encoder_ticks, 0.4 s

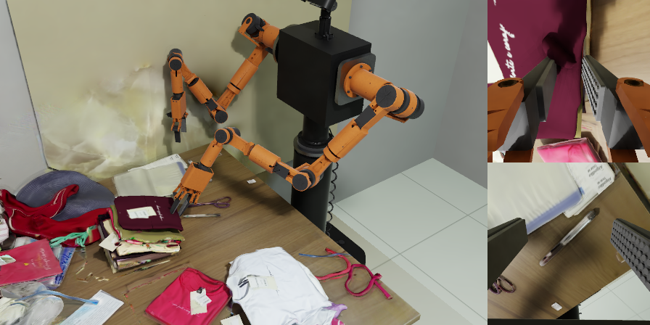R joints 131 -84 -72 -107 -13 147 17, 371 -404 163, 0 0 -100, -71 -71 0, 72. L joints -120 -111 154 -72 7 83 38, 584 -48 111, 52 -14 -84, -81 22 -54, 24. Camera 1211 1300 1321, -46 -68 -56, -83 56 0
3537,1094,1225,831,1898,3716,2237,72,682,782,3798,1228,2132,2996,2479,24

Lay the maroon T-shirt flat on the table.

3537,1094,1225,831,1898,3716,2237,72,677,780,3797,1219,2131,3010,2479,0
